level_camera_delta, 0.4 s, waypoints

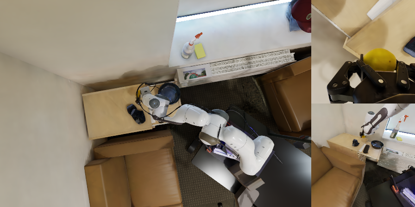R -156 1516 165, -38 88 27, -54 2 -84, 70. Camera 1579, -2 100 6, 100 2 0

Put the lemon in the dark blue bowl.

R682489508482505477460
